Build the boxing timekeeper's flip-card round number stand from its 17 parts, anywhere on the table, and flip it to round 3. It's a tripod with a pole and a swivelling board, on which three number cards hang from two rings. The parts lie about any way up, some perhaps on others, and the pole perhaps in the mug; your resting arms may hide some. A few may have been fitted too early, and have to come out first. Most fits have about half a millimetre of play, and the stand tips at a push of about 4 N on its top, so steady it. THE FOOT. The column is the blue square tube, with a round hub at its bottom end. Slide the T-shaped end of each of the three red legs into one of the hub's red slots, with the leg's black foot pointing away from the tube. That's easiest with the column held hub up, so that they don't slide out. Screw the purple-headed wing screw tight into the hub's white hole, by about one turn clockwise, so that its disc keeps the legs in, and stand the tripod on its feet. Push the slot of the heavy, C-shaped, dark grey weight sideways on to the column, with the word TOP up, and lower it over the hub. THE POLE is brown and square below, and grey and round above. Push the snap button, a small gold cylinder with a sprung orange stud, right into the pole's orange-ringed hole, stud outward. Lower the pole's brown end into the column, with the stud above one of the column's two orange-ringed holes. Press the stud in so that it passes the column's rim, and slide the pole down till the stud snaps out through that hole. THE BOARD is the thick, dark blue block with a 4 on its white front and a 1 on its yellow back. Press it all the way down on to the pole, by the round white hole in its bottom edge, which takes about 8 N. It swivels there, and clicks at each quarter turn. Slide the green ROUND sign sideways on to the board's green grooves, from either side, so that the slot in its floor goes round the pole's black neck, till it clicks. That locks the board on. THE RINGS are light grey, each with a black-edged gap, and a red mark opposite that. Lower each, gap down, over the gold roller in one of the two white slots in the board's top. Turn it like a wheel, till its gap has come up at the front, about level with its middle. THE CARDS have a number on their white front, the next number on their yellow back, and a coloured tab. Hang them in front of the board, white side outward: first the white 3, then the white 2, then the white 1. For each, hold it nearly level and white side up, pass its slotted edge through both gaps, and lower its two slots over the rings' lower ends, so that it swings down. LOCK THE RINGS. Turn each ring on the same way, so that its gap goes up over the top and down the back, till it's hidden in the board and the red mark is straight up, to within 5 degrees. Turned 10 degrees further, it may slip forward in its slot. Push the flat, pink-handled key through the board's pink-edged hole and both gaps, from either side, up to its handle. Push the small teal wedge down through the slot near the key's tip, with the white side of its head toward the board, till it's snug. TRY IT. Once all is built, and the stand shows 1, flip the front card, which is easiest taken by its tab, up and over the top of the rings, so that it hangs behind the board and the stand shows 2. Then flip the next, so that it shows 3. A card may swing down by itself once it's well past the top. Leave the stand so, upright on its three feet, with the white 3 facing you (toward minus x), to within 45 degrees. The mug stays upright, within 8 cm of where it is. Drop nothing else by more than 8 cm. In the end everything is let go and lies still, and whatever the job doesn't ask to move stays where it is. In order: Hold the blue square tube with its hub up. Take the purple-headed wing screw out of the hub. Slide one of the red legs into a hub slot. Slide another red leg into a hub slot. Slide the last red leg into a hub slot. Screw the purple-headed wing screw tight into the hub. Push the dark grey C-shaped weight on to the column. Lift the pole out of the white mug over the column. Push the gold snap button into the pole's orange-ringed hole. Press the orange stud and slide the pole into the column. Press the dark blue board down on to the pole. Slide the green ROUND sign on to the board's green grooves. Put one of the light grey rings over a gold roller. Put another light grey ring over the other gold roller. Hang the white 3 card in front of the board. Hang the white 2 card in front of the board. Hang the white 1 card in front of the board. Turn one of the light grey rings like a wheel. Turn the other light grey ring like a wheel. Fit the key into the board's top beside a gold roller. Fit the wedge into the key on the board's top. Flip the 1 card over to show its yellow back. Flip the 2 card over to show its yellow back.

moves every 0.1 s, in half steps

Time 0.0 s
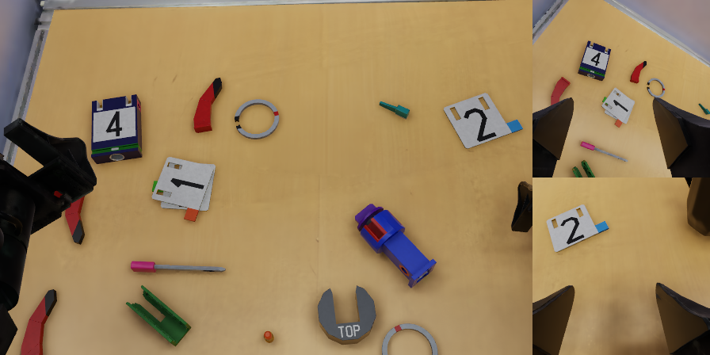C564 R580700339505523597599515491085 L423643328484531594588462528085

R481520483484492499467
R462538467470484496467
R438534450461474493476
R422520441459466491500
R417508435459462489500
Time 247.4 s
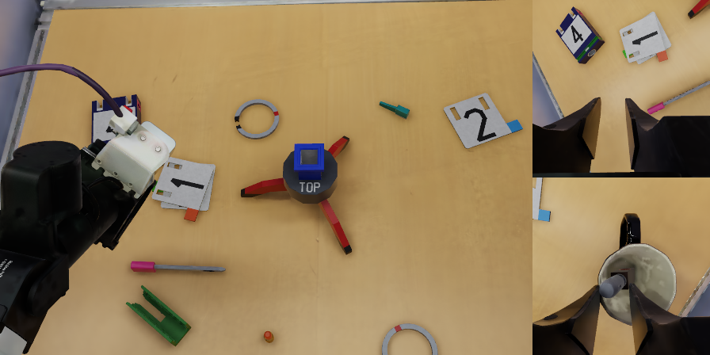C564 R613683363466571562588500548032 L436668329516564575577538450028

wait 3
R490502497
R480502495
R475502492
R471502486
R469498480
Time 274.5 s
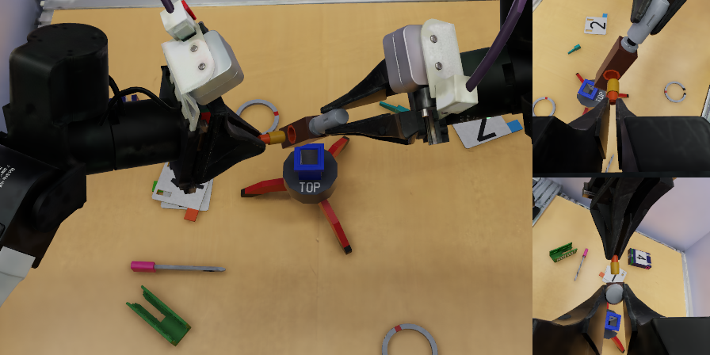C564 R500621321402516494488459591018 L485631324587538533537494407009

L519514513
L515510513
L513506513
L511508513
L511508513
L509508515
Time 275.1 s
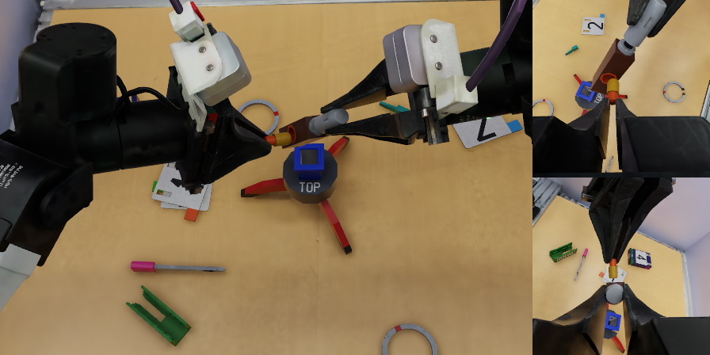C564 R500621321402516494488459591018 L486632324587538532536494407009

L509508515
L507508514
L505504508
hold
hold
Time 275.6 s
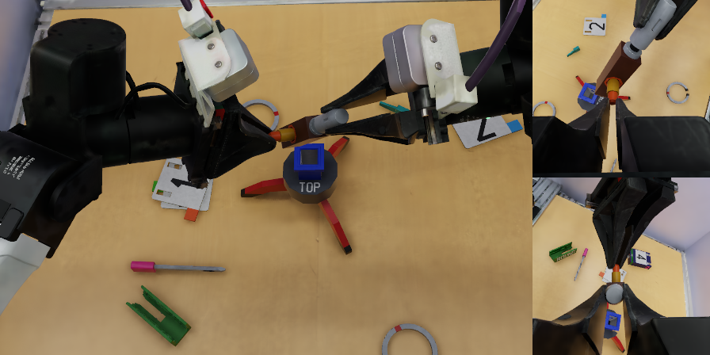C564 R500621321402517494488459591018 L488633325587538531535496407009

hold
hold
L506502500
L510504501502502502492
L514506505
L519506507
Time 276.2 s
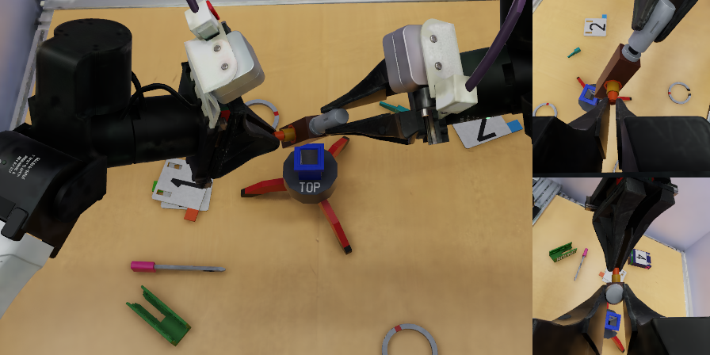C564 R500621321402517494488459591018 L489634326587538531535497406009

L519506507502502502492
L516506505
L510504503
L506502502
hold
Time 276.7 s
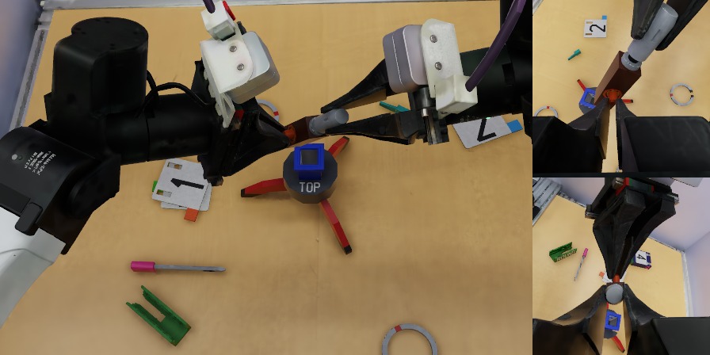C564 R500621321402517494488459591018 L491635326587539531534498406009

hold
hold
L502500502500500500518
L502500502500500500518
L502500502500500500516
hold
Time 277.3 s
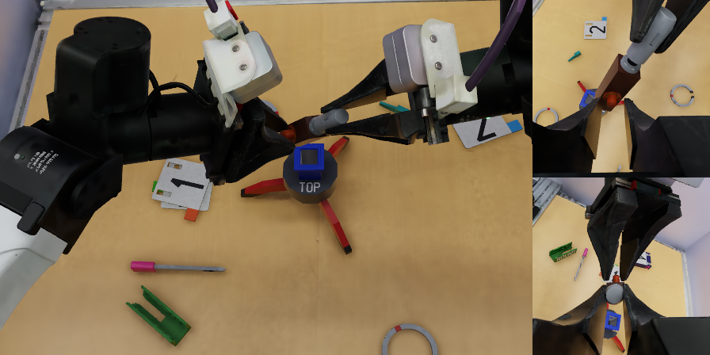C564 R500621321402517494488459591018 L492634327587538531534499406025

hold
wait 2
R499534518481512485490 L477500488496502500500
R498568536464526470490 L456496477494504502500
R494602565445538452490 L436492470494502504500
R489626579429546435490 L417484464494498506500
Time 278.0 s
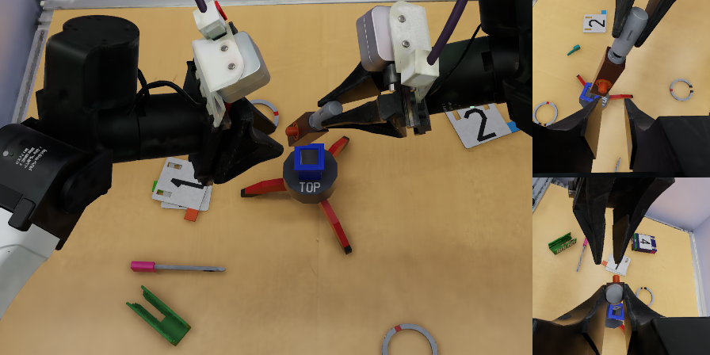C564 R499627328404527501493472596018 L487635326586541530534497406025

R482622587435544434490 L388480468497478514500
R480616588446540438490 L364484471496460522500
R484606565463528456490 L341498487496436534500
R485592547478518471490 L326514502495416542500
R499580510483510481490 L328528510493408549500
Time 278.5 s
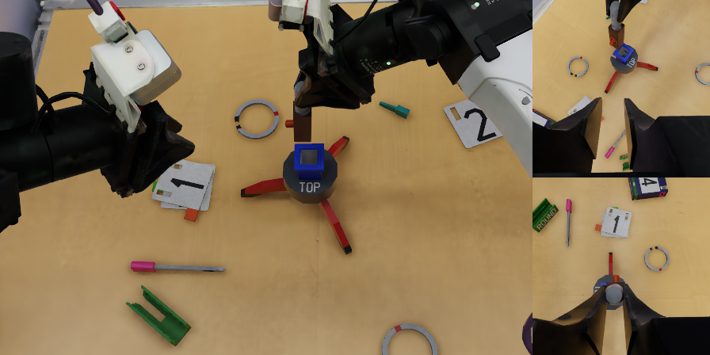C564 R492647346415553507505495600018 L463630326567550555560507421025

R503558492489506489490 L331536513491404549500
R503538486492502495490 L348534512491412545500
R503514488 L362528507491422539500
R501480490 L394516501494442526500
R503482490 L420508497495458516500
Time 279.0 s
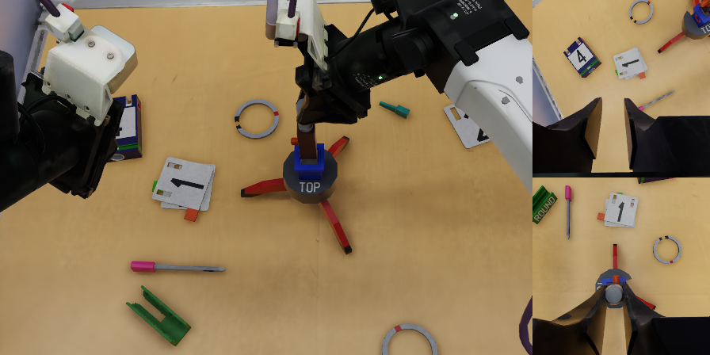C564 R492655346417556504506500600018 L442634329526563574584523451025

R503482490 L448504496497472508500
R503482490 L467504492496482504500
R503482490 L478504494496488502500
R501482490 L481504493496490500500
R499486492 L485504493496490500500
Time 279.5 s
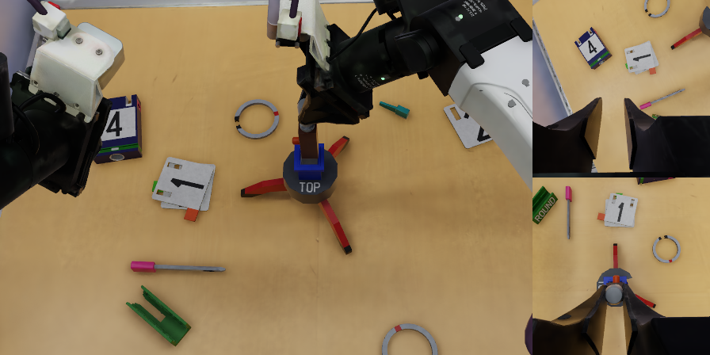C564 R493653345417556506506499600018 L438634329519563575586525456025

R500494496 L485506493496490500500
L487506493496492500500
R500506502 L492504495
R500506504 L494502496
R500506504
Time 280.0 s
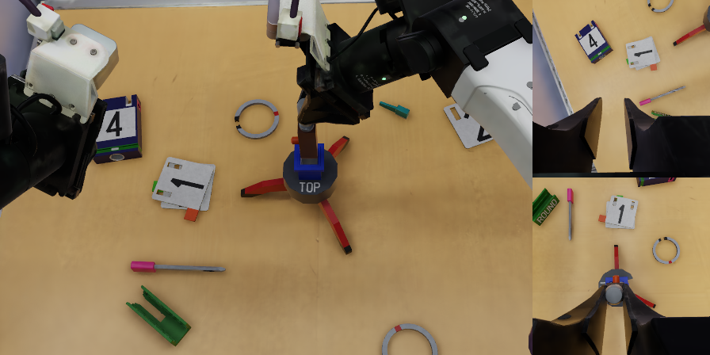C564 R493652344417556506506499600018 L437635328517565574588524459025

R500506504
R500506504
R500506504
R500506502
R500506502
R500506502
R501510508500502502490
R503514512502502504490
R503512510
R502506504
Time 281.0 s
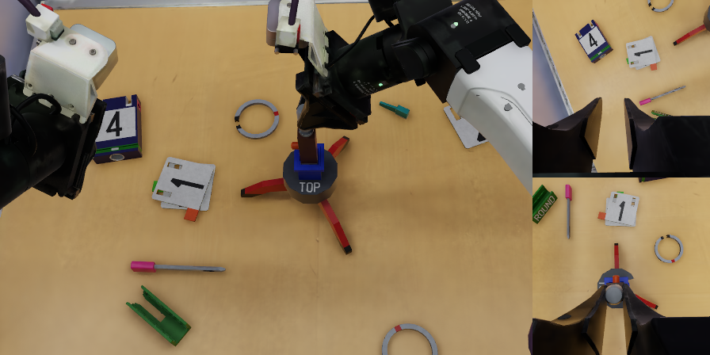C564 R492656345418556505506500600018 L437635328517565574588524459025

R504494502502500506490
R504496500
R506492498504500504490
R506484498504500504490
R506478496504500504490
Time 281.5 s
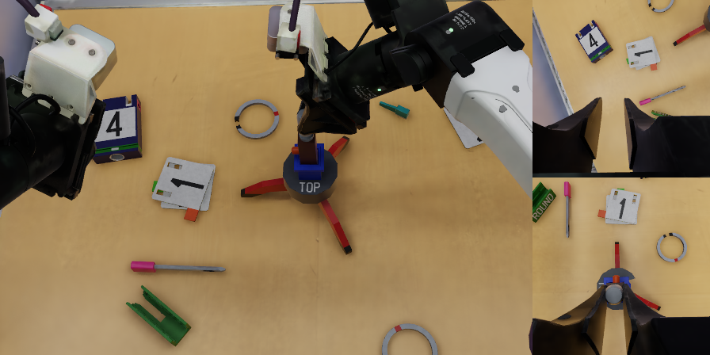C564 R492660345418556505507502600018 L437635328517565574588524459025

R506478498504500504490
R506478498504500504490
R506478498504500504490
R506478498504500504490
R506478498504500504490
R506480498
R504484498
R502494498
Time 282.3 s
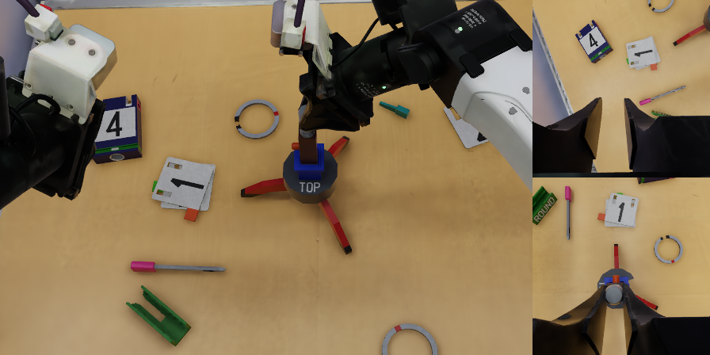C564 R493657344417555506507500600018 L437635328517565574588524459025

R500502500
R498510500
R496510498
R496510498
R496510498
R496510498
R496510498
R496510498
R498510500
R496506494498496498490
R491504491498494498490
R489502487498492498490
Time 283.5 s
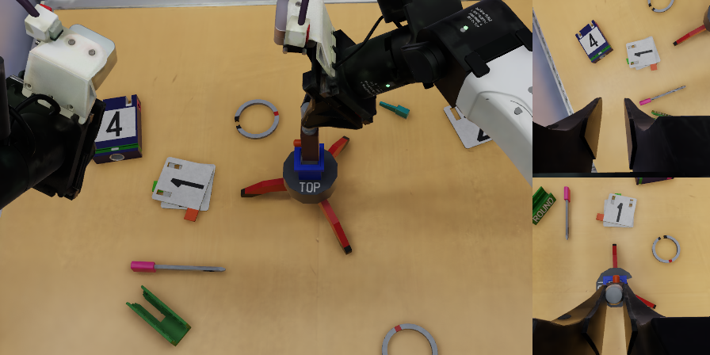C564 R494656345416555507507499600018 L437635328517565574588524459025

R489500487498492498490
R489500491498494498490
R490500495
R490502497
R492506497
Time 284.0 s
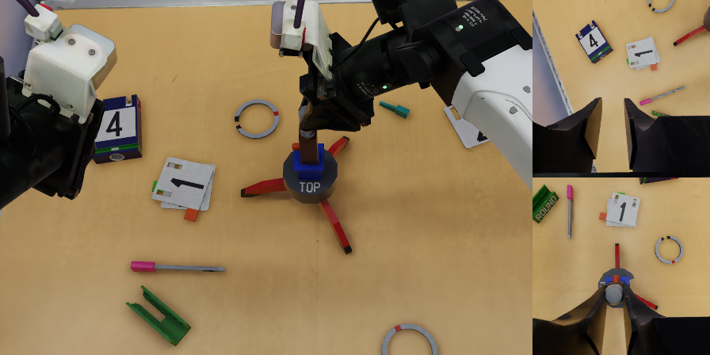C564 R493656344417555505505499600018 L437635328517565575588524459025

R492504497
R492504497
R492504497
R492504497
R492504497
R492504497
R494504498
R496504498
R496502498
R496502498
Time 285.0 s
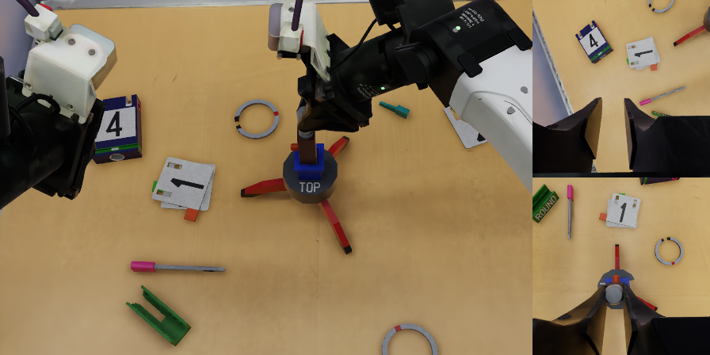C564 R493656344417555504504499600018 L437635328517565575588524459025

R496502498
R498502498
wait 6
R500508504502500502490
R503514512
R503514512
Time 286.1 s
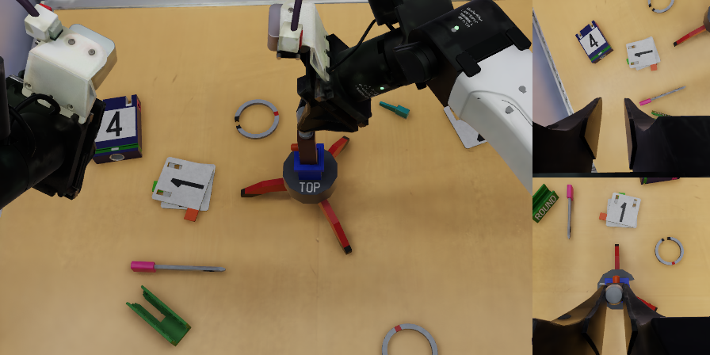C564 R492657344417555504504499600018 L437635328517565575588524459025

R505520510
R505524510
R505524510
R507518510
R511518507502502502490
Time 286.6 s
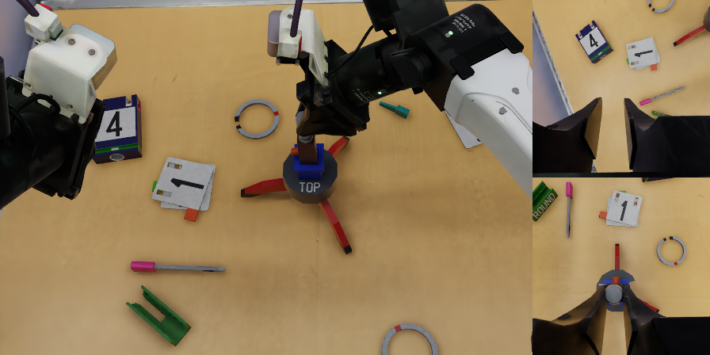C564 R492660344417555503504500600018 L437635328517565575588524459025

R512522505
R514524505
R514524505
R517524507498506494490
R517524507498506494490
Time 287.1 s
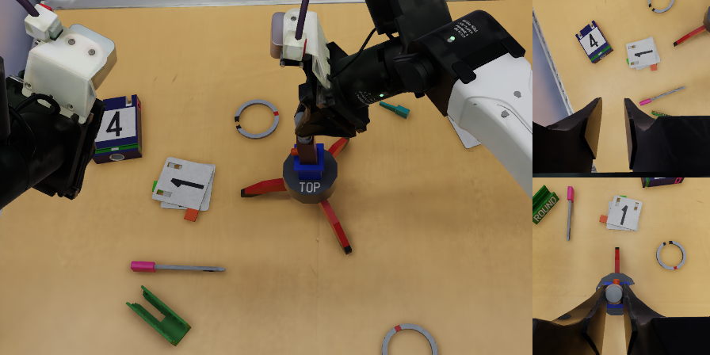C564 R492660344415553503503499600018 L437635328517565575588524459025

R517524507498506494490
R517524507498506494490
R517524507498506494490
R514522505498506494490
R516522505497506492490
R514524505497506492490
R517522507497506492490
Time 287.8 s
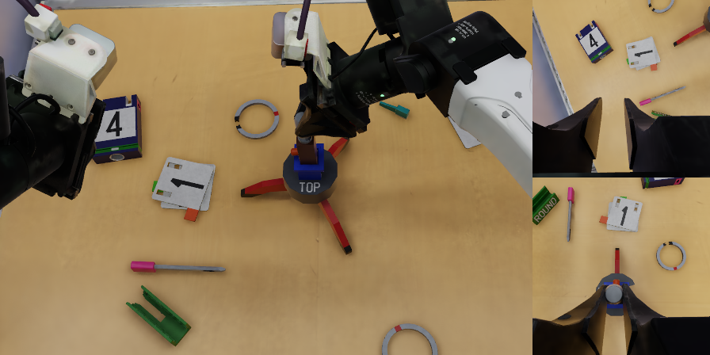C564 R492660344415552503503499600018 L437635328517565575588524459025

R515522507497506492490
R514522505497506492490
R514522505497506492490
R516514505497506492490
R520506503497506492490
R520510503497506492490
R520512503497506492490
R520516503497506492490
R520522503497506492490
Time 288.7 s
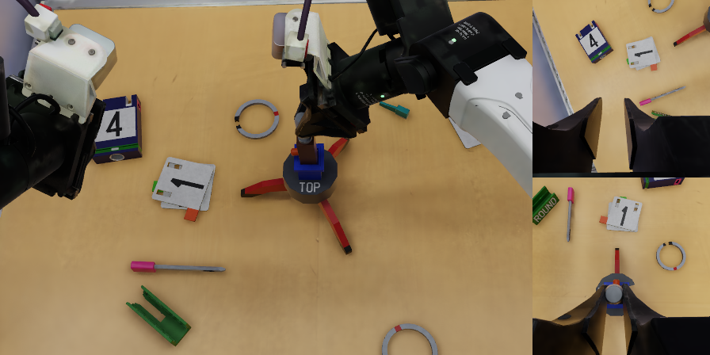C564 R492660344414552503503498600018 L437635328517565575588524459025

R520522503497506492517
R520522503497506492517
R520520505497506492515
R515502507502504496500
R513490509
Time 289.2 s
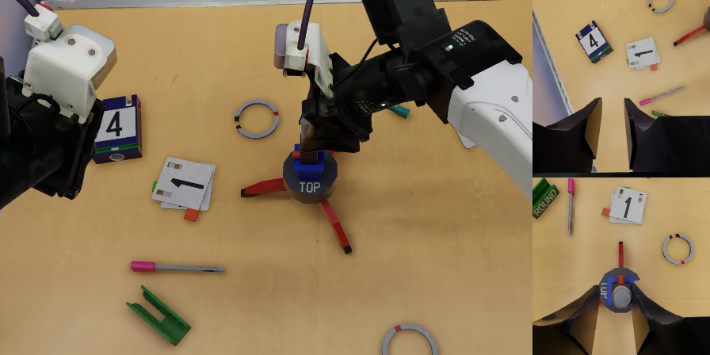C564 R493664343416554502503501600033 L437635328517565575588524459025

R511490509
R509488507
R506488506
R504486506
R504486506
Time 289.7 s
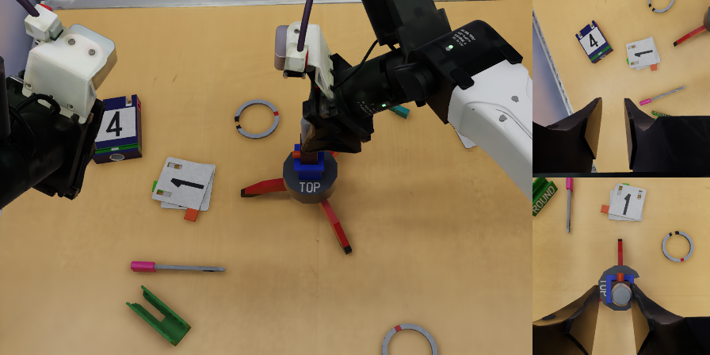C564 R493665343417555503504501600033 L437635328517565575588524459025

R502486506
R500486504
R498486502
R498490500
R498492500
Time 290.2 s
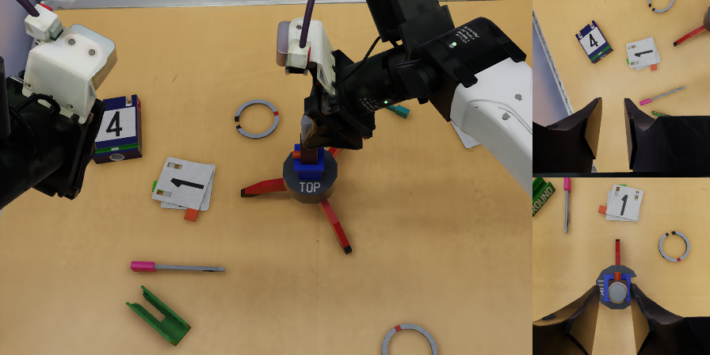C564 R494664344417555504504500600033 L437635328517565575588524459025

R500494500
R500494500
R500496498
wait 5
R520490493498498498500
R541482485496498496500
R564466502505508492524
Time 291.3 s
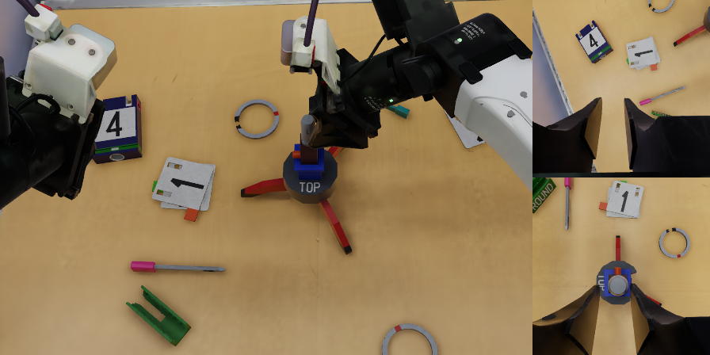C564 R497663344418556504505500600036 L437635328517565575588524459025

R579452517515516489524
R563448518537542481518
R545450513552564474500
R520472497557580480500
R494478494560584492500
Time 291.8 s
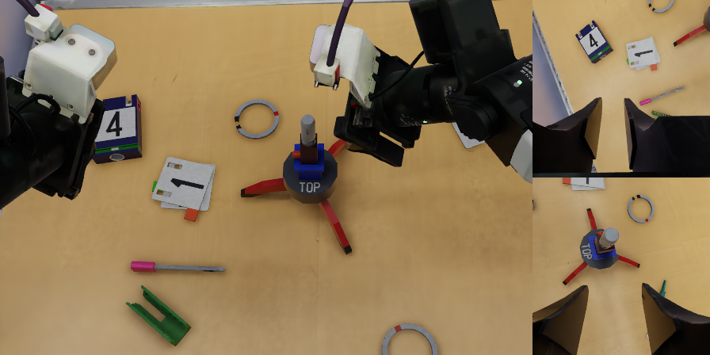C564 R507656340430562536527477593057 L437635328517565575588524459025

R486496505557590510500
R493506515554596522500
R495508516553598537500
R493498511553596547500
R492492507552594561500
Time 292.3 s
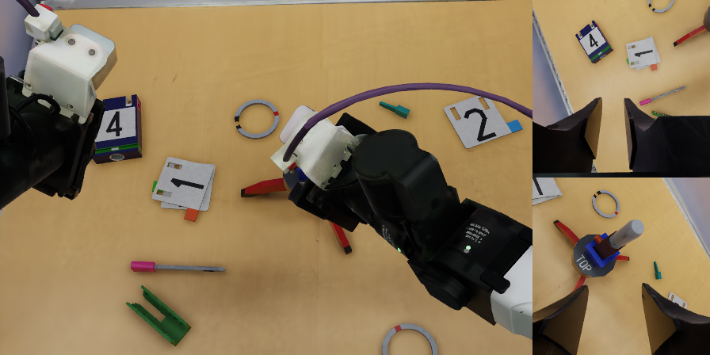C564 R503664333452545576563457565057 L437635328517565575588524459025

R494488502553592571500
R496492502547588579500
R496504500544586583500
R494528502536580584500
R496544500530574582500
